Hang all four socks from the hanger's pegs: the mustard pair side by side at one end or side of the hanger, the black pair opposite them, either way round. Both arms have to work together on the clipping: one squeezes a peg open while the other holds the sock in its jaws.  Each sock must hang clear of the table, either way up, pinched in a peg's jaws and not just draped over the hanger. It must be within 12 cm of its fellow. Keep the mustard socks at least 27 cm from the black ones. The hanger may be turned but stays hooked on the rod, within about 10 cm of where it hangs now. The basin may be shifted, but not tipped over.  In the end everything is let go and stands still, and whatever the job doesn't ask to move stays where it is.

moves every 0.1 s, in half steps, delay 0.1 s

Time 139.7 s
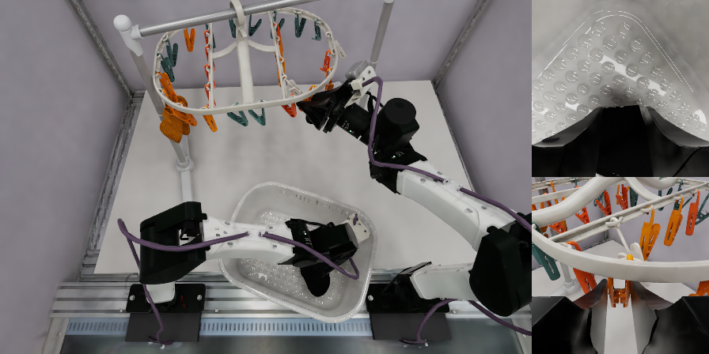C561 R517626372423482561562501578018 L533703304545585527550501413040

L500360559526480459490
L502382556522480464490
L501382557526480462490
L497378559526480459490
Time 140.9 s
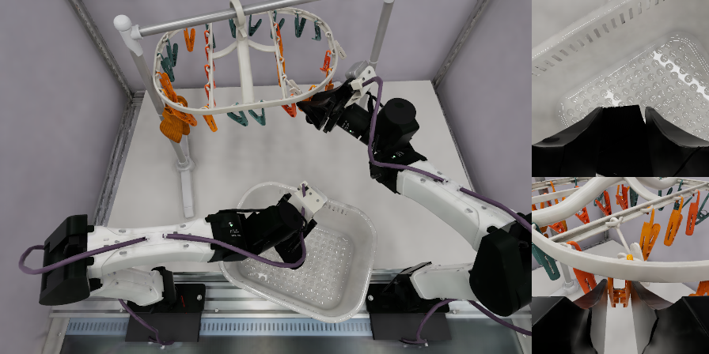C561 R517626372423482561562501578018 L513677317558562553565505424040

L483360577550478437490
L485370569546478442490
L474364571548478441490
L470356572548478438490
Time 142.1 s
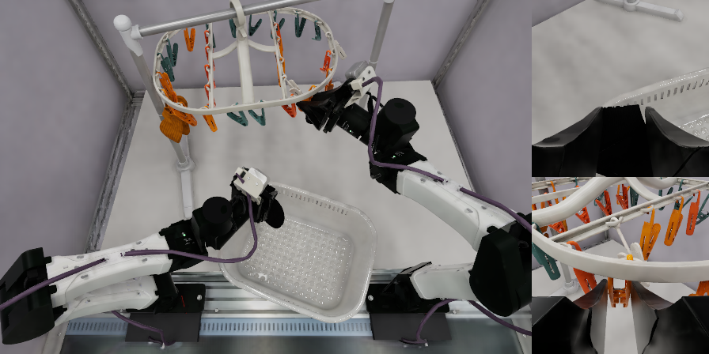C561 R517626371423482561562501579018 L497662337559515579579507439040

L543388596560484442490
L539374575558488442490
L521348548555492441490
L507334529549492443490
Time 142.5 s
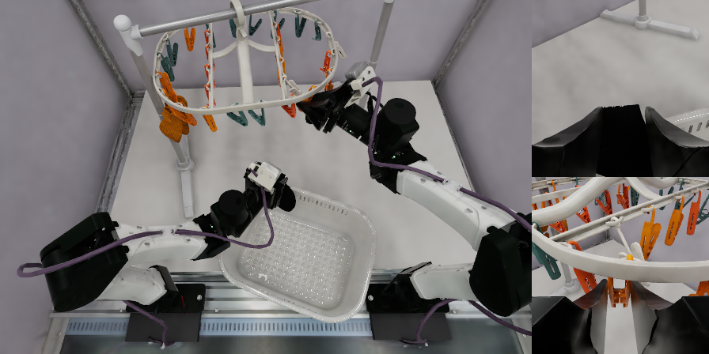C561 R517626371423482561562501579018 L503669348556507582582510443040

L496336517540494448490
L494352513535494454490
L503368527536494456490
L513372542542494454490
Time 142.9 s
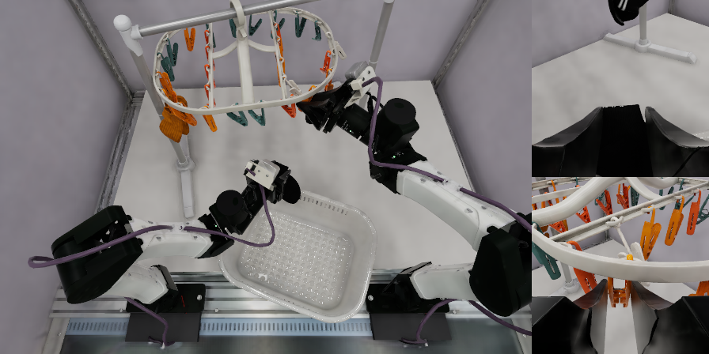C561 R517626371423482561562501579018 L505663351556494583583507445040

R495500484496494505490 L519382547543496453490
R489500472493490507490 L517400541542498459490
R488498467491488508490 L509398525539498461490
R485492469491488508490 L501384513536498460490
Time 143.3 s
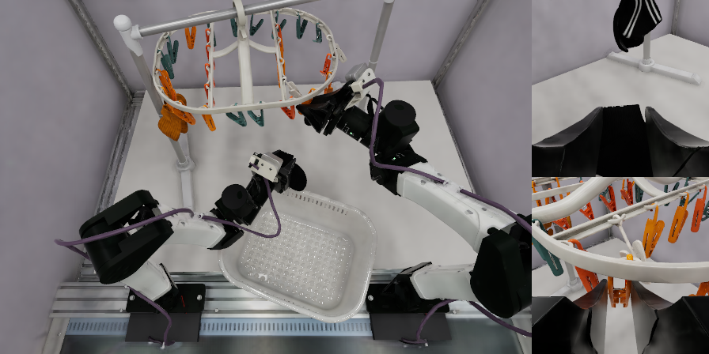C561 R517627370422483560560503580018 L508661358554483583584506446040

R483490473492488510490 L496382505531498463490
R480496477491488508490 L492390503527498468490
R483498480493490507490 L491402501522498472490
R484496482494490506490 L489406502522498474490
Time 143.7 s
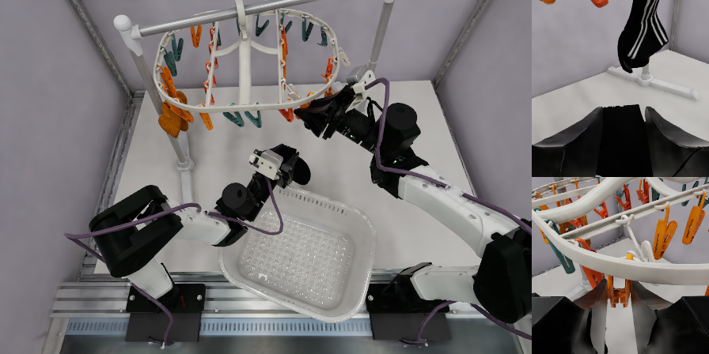C561 R515627366420482557556508582018 L510657359553476581584505446040

R482494483494490506490 L489406502522498474490
R481492481494490506490 L489404502522498474490
R482492483494490506490 L489404502522496474490
R484492486496492505490 L488406500520496475490
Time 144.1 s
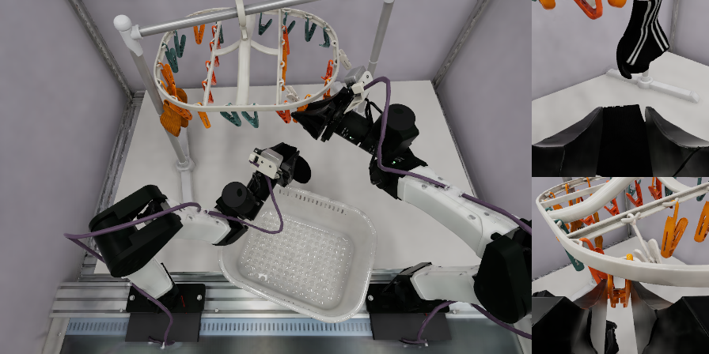C561 R514627365418482555553512584018 L510656360554476581584505446040

R490492492498496504490 L488408500520496475490
R492492495 L487412499519496474490
R492492495 L488414500517496475490
R492492495 L487416499518496476490
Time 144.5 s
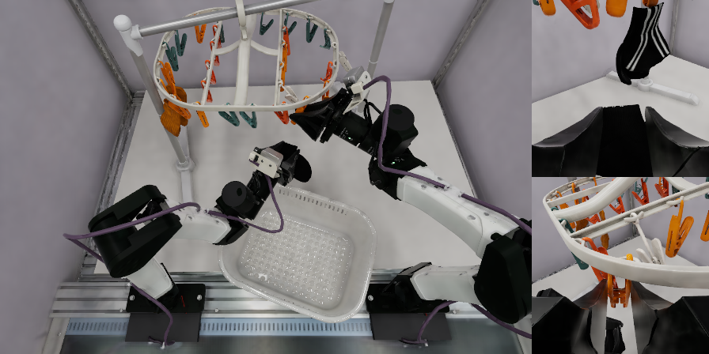C561 R513627364417483553551514585018 L510655360553475581584505446040

R495492496 L487416499518496476490
R497492499 L487422499516498478490
R501492502 L487438499514498481490
R501492502 L490460499510498486490
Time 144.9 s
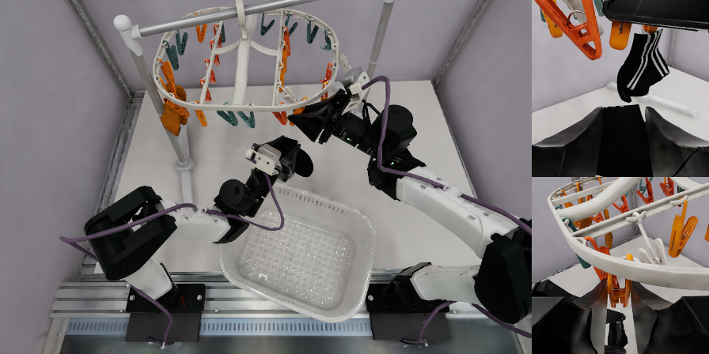C561 R512627363417483552550515585018 L510648360552468579584503446040

R501492502 L493480500506498491490
R501492502 L496492500
R501492502
R501492502 L501506502
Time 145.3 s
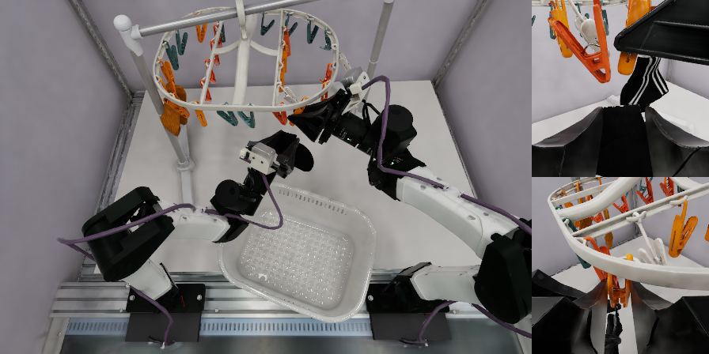C561 R512627363417483552550515585018 L509644359549462578585500447040

R501492502 L501510502
R501492502 L501510502
R501492502 L503510501
R501492502 L503510501
R501492502 L503510501
R501492502 L503510501
R501492502 L503510501
R501492502 L508506502
R501492502 L513500501
R501494502 L513490501
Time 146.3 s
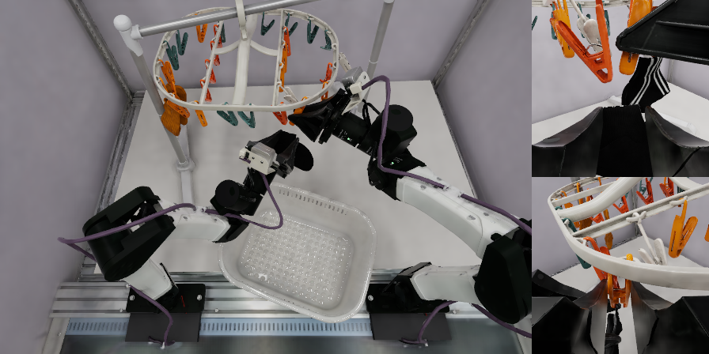C561 R512627363417482552550515585018 L509644360549462578585500447040

L513482501
L508482502
L507478500
L503476498
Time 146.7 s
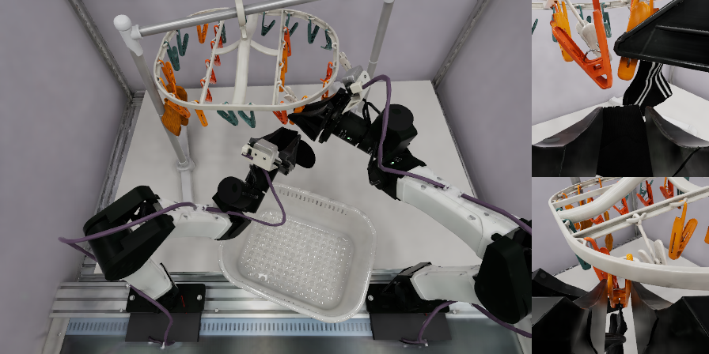C561 R512627363417482552550515585018 L510643361549462579585501448040

L502472496
L501476494
L501482494
L501484494
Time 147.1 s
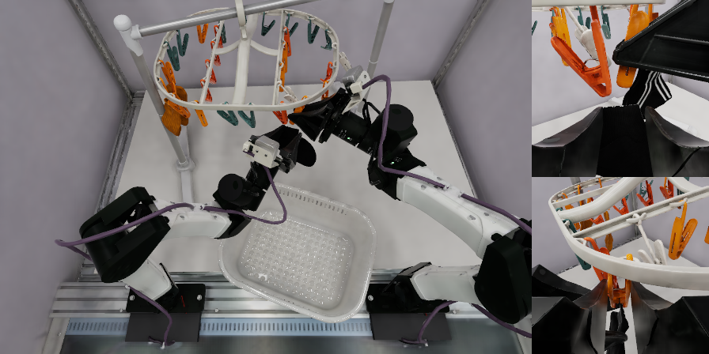C561 R512626363417482552550515585018 L510641361549463579585501448040

L501484494
L501482494
L500486496
L502496496
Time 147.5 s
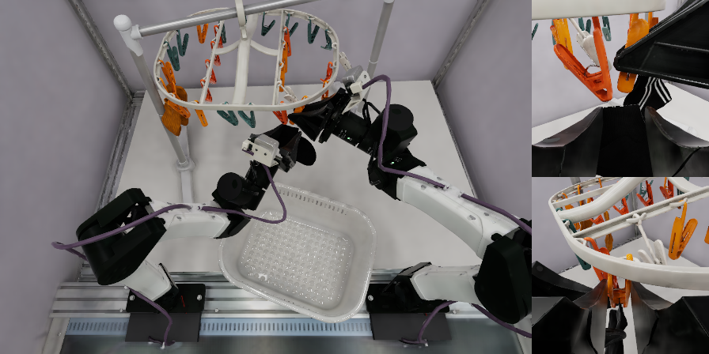C561 R512626363417482552550515585018 L510639361549463579585501448040

L503502498
L503504498
L503504498
hold
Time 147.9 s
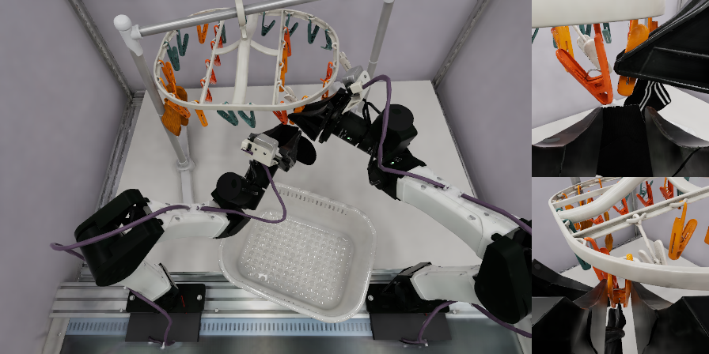C561 R512626363417482552550515585018 L510639361549463579585501448040

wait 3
L501498502
L504492502
L504486502
L505478504
L502476503
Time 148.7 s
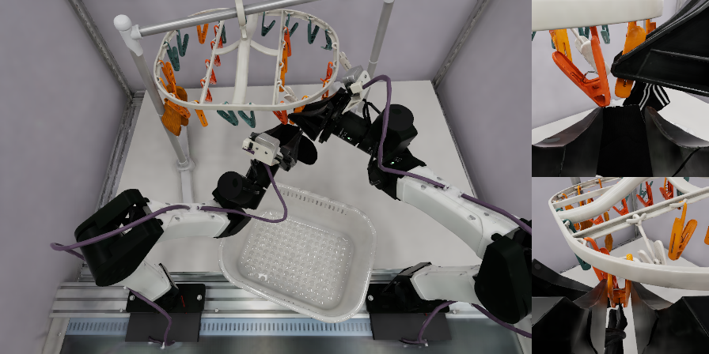C561 R512626363417482552550515585018 L511638361549463579585501447040

L501474502
L498478501
L498480501
L497482499
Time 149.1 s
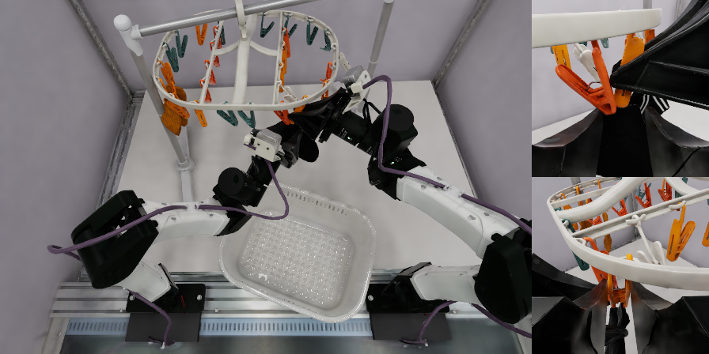C561 R512626363417481552550514585018 L511636362549464579585501447040

L497486499
L497488499
L497488499
L497488499
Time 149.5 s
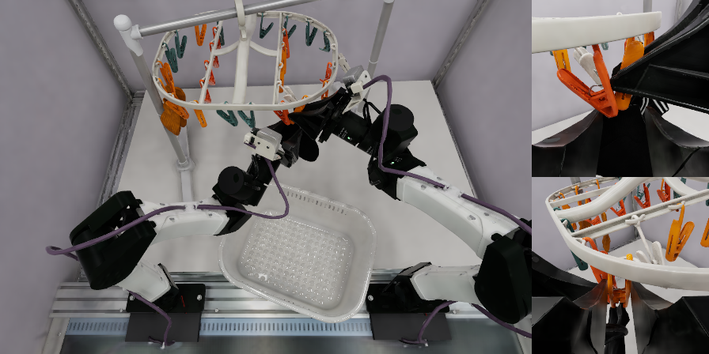C561 R512626363417481552550514585018 L512635362549464579585501448040

L497488499
L497488499
L497490499
L497490499
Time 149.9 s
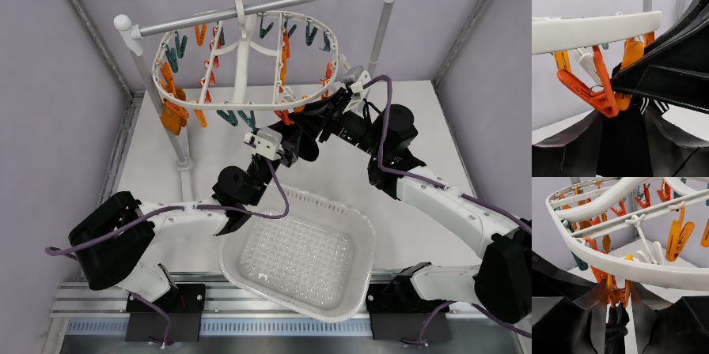C561 R512626363417481552550514585018 L512635362550464579585501447040

L497490499
L497492499
L497492499
L497492499
L497492499
L497492499
L497492499
R499504498 L497492499
L497492499
L499492498
R500504500 L499494498
R498506501 L500496500
R498506501 L498496501
R498506501 L500496500
R498506501 L500496500
R498506501 L500496500
R498506501
R498506501
R498506501
R498506501 L500502500
R500506500 L500506500
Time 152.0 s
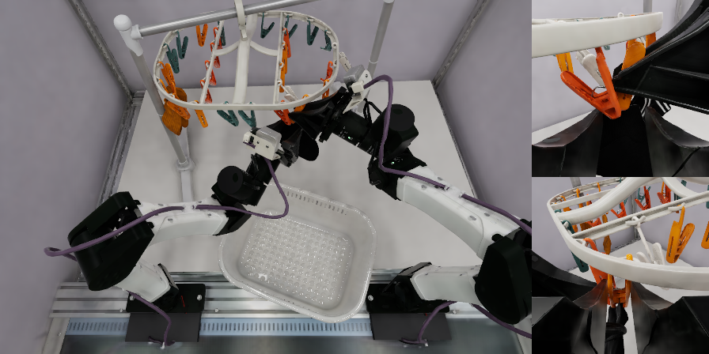C561 R512625363417481552551514585018 L511635361549464579585501448040

R500506500 L501510502
R499506498 L504524502
R499506498 L507534503496502505490
R499506498 L508540502495502508490
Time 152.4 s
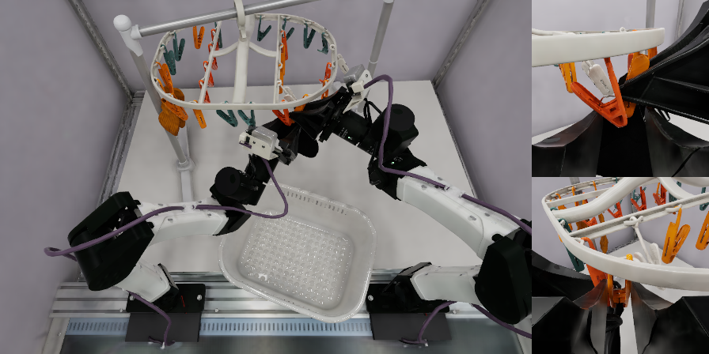C561 R512625363417481553551514585018 L510632361547459579586499449040

R499506498 L509542499494504509490
R499506498 L508544497493504512490
R499506498 L508544497493504512490
R499506498 L509546499493504512490
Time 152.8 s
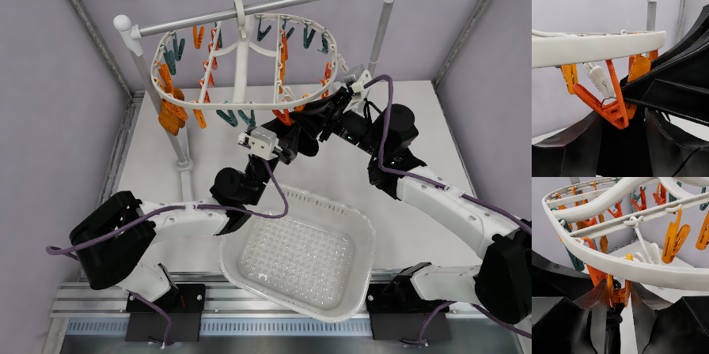C561 R512625363417481553551514585018 L510631361546458579586498449040

R499506498 L509546499493504512490
R499506498 L509546499493504512490
R499506498 L509546496493504512490
R499506498 L509544496493504512490
L509542499493502512490
L508538502493502512490
L508534505492502510490
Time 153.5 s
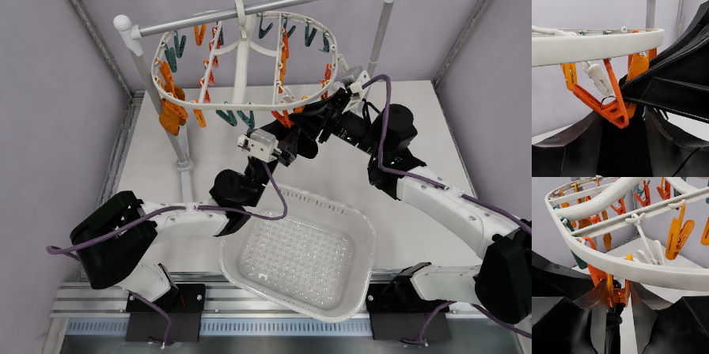C561 R512626363417483552550515585018 L510633361547459578586499448040

R501496502 L505528504494500509490
R501496502 L505520504494500506490
R501496502 L502518503494498506490
R501496502 L500514504496498505490
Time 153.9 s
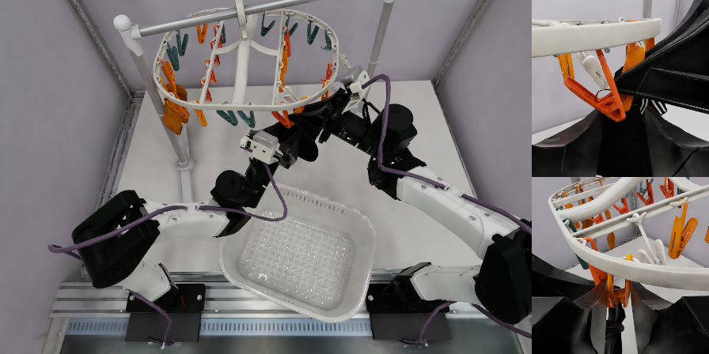C561 R512627363417483552550515585018 L511635361548460578585500447040

R501496502 L499510503
R501496502 L498504504
R500496500
R500496500
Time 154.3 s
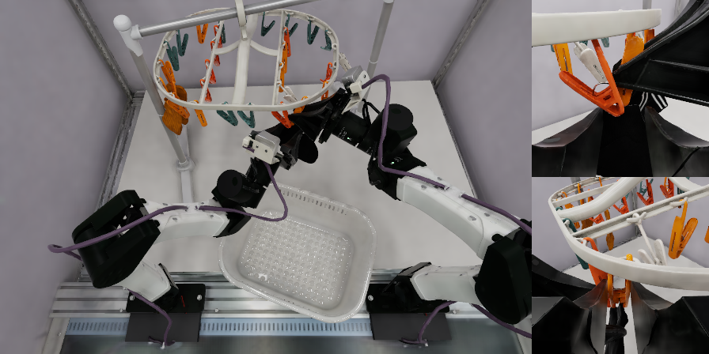C561 R512627363417483552550515585018 L511637361549463579585501447040

R500496500
R501496502
R500496500 L496498498
R500496500 L496496493
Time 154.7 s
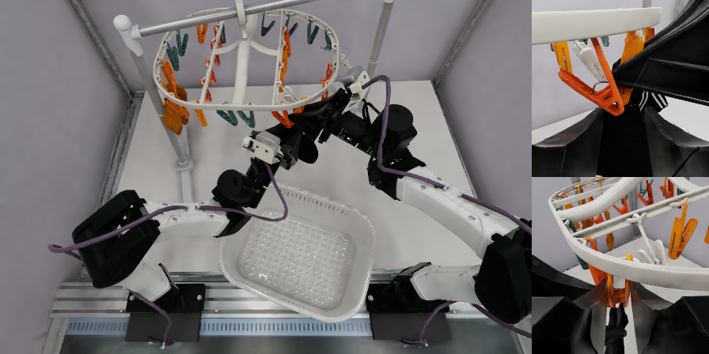C561 R512627363417482552550515585018 L511637361549463579585501447040

R500496500 L496496493
R500496500 L496494493
L497490495
L497490495
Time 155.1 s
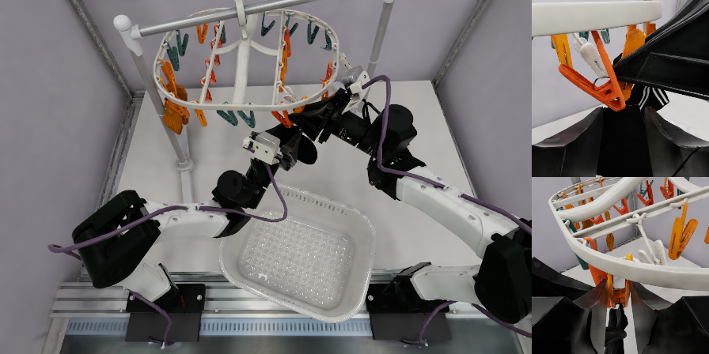C561 R512626363417482552550515585018 L511638361549464579585501448040

L497490495
L497490495
L497488495
L497486495
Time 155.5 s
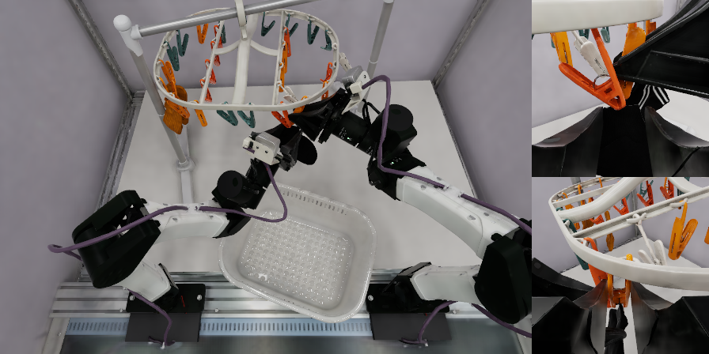C561 R512626363417482552550515585018 L511638361549464579585501448040

L497488495
L498488497
L498490497
L499494498
L500496500
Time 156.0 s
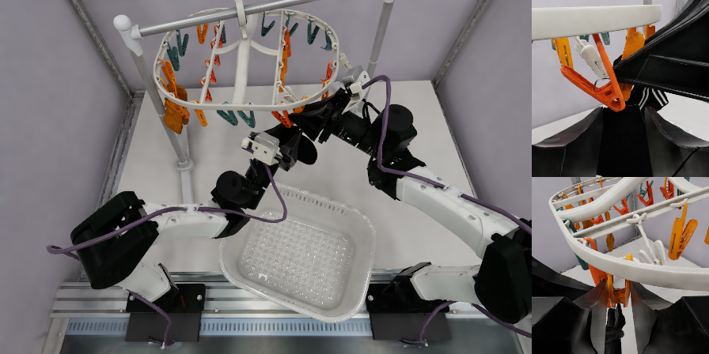C561 R512626363417482552550515585018 L511637360549463579585501447040

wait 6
L500492500
L501488502
L501484502
L501478502
L502476503
L503476505
L506478506
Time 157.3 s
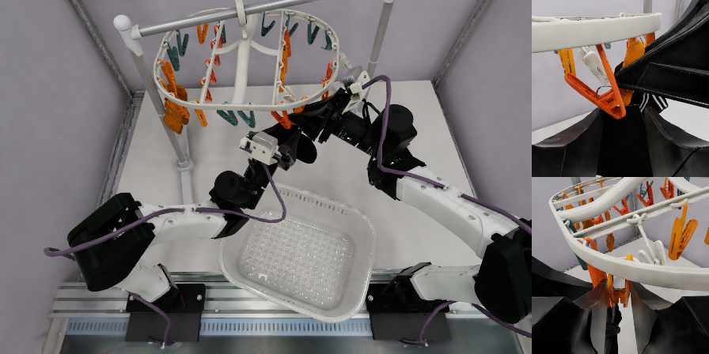C561 R512626363417482552550515585018 L510636360549462579585501448040

L506478506
L506480506
L504482507
L503482505
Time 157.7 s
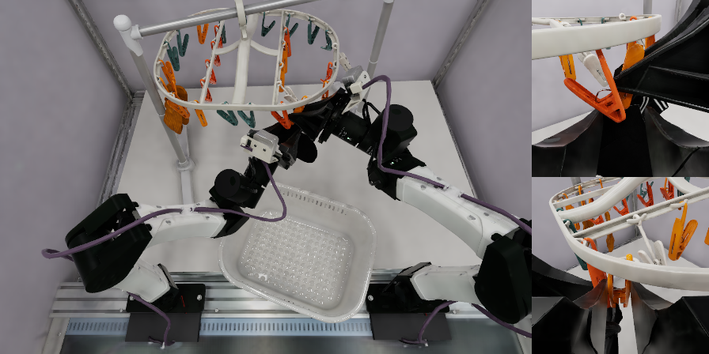C561 R512626363417482552550515585018 L510635360549463579585501448040

L503484505
L503484505
L503486505
L502490503
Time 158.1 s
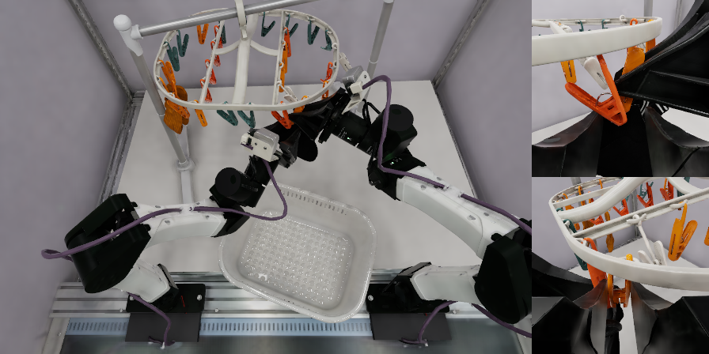C561 R512626363417482552550514585018 L510634361549463579585501448040

L501492502
L502492499
L501494497
L502494496
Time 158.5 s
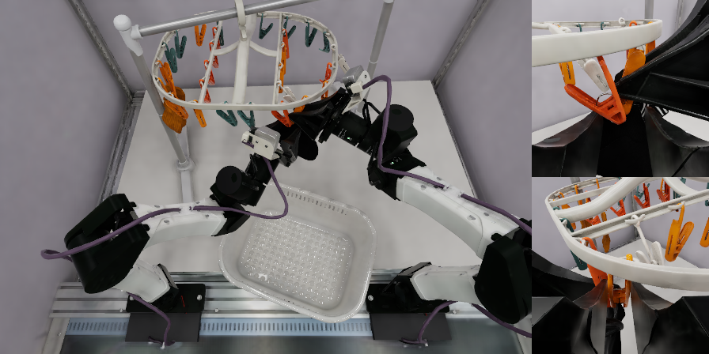C561 R512626363417481552551514585018 L511634361549464580586501448040

L501494497
L501494497
L502494499
L502494499
L501494497
L502494499
L501494497
L500494500
L500494500
L502496499
L501496497
L501496497
L500494500
L502494499
R500502500500500500514 L502492499
L503492498
R500502500500500500525 L502492499500502500504
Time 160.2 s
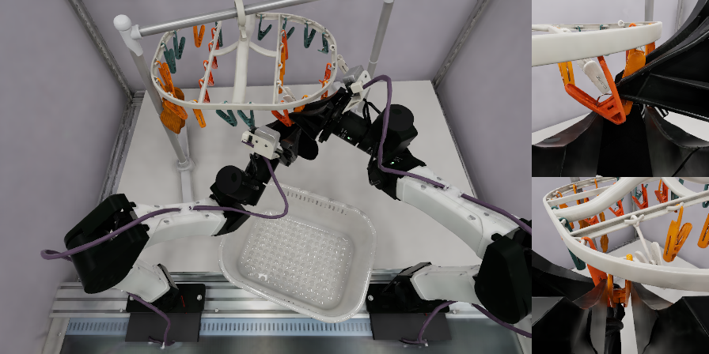C561 R512626363417481553551514585024 L510633361548463580586501448040

R499502498500498500514 L503498498
R498502497500498500509 L505504497
R496504493 L505506497
R496504493 L504506500
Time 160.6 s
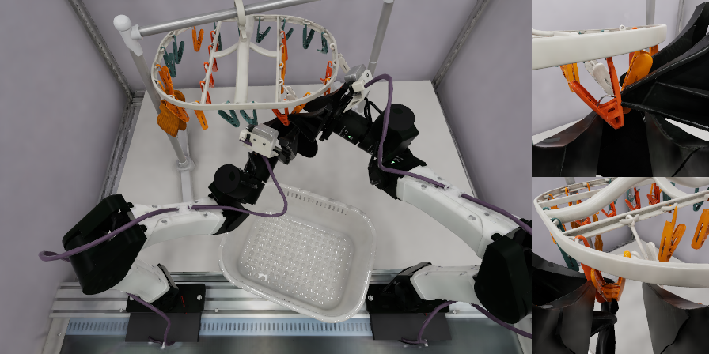C561 R513626364418481554552514584043 L510631361548462579586500449040

R496504493 L504506500
R496504493 L504506500
R496504493 L504506500
R496504493 L504506500498502501514
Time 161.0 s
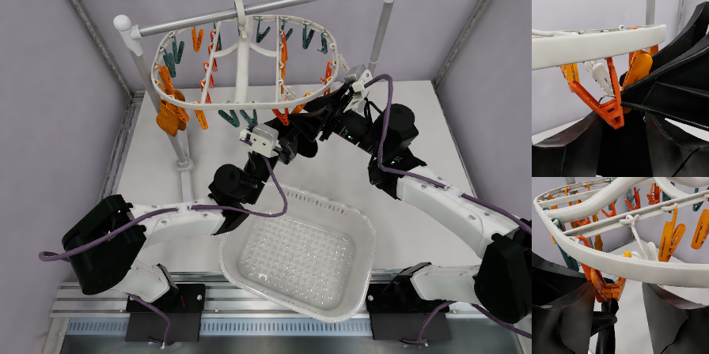C561 R513626364418481554552514584043 L510631361548462579586501449040

R496504493 L504506500498502501511
R497504495 L503506498500500500509
R496506498
R497506499
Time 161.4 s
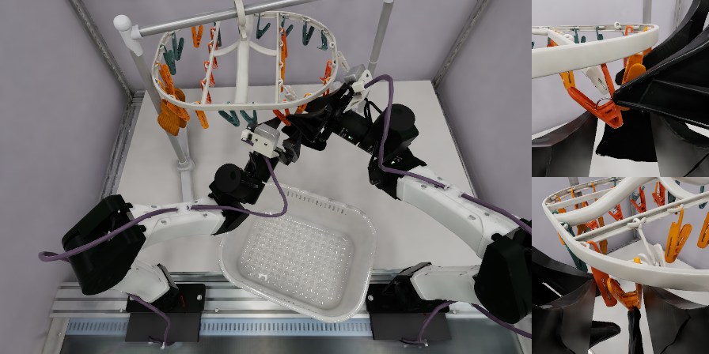C561 R512625363417480553551514585043 L511632361550463579585502447051

R499506498
R500508500 L491506494499498498510
R500508500 L486510485499498498510
R500508500 L475520464499498498508
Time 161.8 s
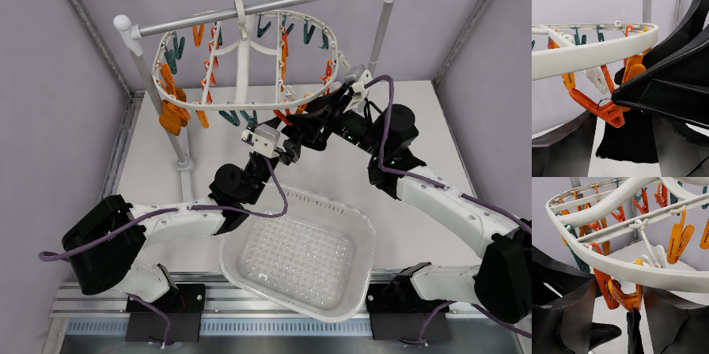C561 R512625363417480552551514585043 L511632361550463579585502447053

R501510502 L462530444
R505508504 L447538429499498498507
R510500508 L435546432497492502507
R510492508 L445548455494490506505
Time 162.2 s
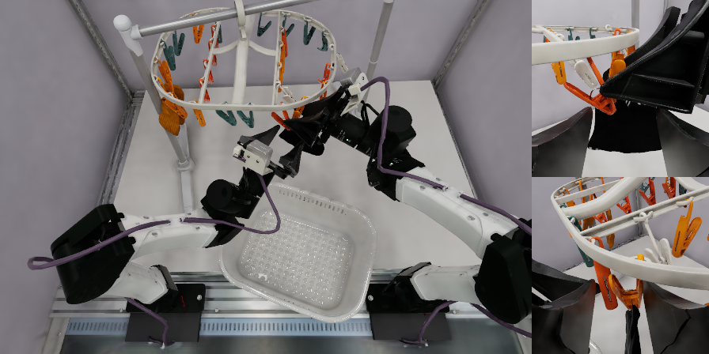C561 R511627362416483551549515586043 L508632351552460576582499443064

R530494495504504502500 L444558457490488511512
R549498483 L443564456488486515511
R553498475 L444572457486488516508
R558488465508500505507 L444574453486486519511
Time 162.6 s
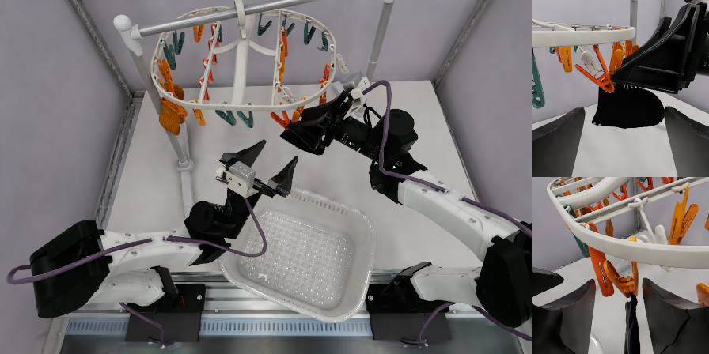C561 R514630361416485552550516585043 L502633341551459575582497443077

R557484459508498505507 L442582454485486521511
R549492461507498503505 L450590459483486525508
R552490462507498503521 L462586482486486526500
R549492461505496504521 L475578506488484526500
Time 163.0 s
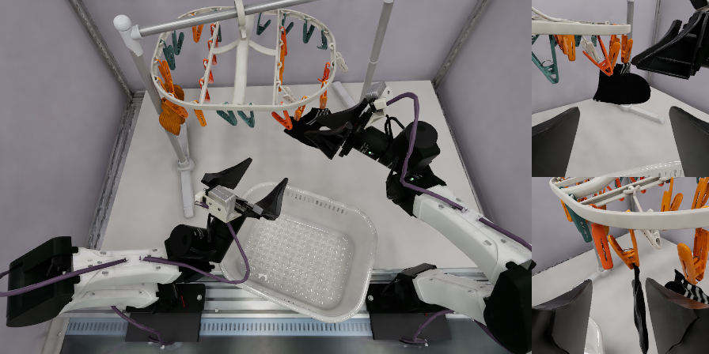C561 R523631356417483553551515584052 L495634330551459576581493442088

R548498464504496502515 L488580518489484531500
R532496472502496503500 L492576517491488530500
R522492474504494502520 L494574516490488528500
R519492478504494502520 L494572513491490527500
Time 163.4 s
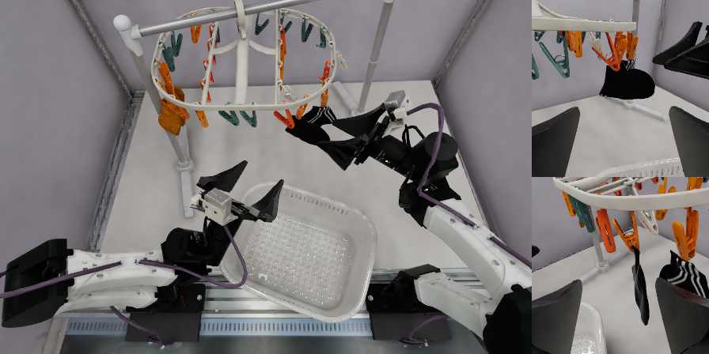C561 R530632352417483553551515584072 L494636330549460578583493444088

R523494480504496502514 L496564512492492524500
R524492482 L497542509495494518500
R519488481507498503500 L496518505498496508500
R515486483507498503500 L497502502
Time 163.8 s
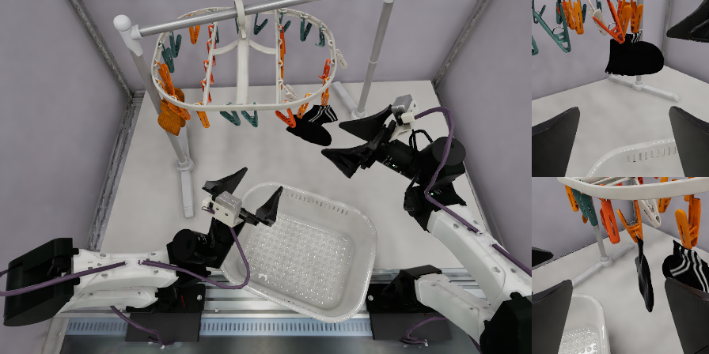C561 R534633350417483553550516585089 L493644331551469580585501447088

R516486485507498503500 L498496501
R517488486507500503500 L498494501
R514490489507500503500 L500494500
R506488491507498503500 L500494500
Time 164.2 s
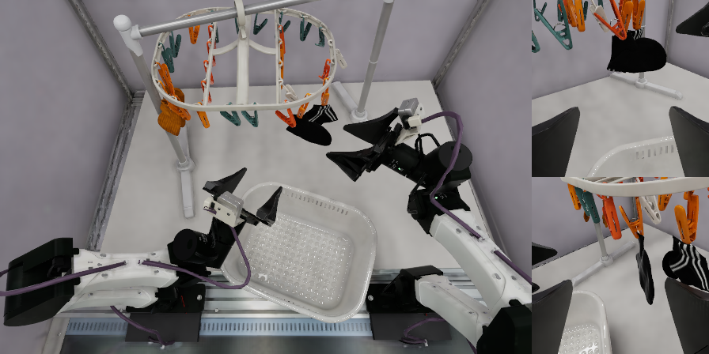C561 R536634348417483553550516585089 L493645332550470581585502448088

R503486493507498503500 L500494500
R502484496 L500494500
R504486500 L499492498
R504488500 L497492499
